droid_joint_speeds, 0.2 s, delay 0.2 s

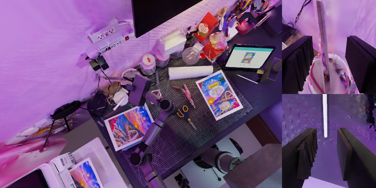R joints 113 -30 -98 -108 78 108 13, 248 -487 68, -14 -8 -99, 52 -86 0, 25. L joints 17 75 -39 -73 -6 92 -111, 676 279 251, 79 28 -54, 54 -73 41, 39. Camera 423 332 1151, 16 -10 -98, -56 -83 -1

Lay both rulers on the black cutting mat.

[0.00, 0.00, 0.00, 0.00, 0.00, 0.00, 0.00, 0.66, -0.05, -0.06, -0.04, 0.46, -0.11, -0.37, 0.07, 0.47]
